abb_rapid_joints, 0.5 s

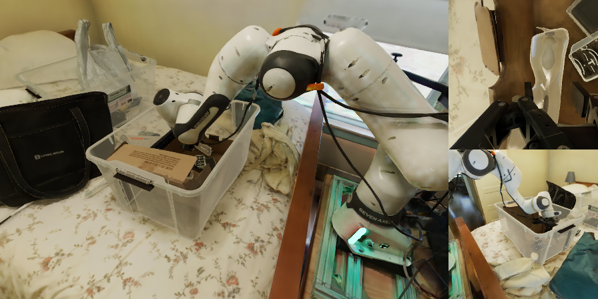R joints 6 56 -13 -86 -26 133 18, 674 -153 65, -8 -49 -87, -1 87 -49, 45. Camera 211 571 716, 32 -72 -62, -89 -45 5
MoveAbsJ [6.1,56.2,-13.3,-86.1,-25.8,132.8,17.7], vmax, fine, tool0;
g_MoveTo 44.9;

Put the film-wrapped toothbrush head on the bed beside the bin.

MoveAbsJ [5.8,57.6,-13.7,-85.4,-26.3,133.9,18.0], vmax, fine, tool0;
g_MoveTo 45.6;
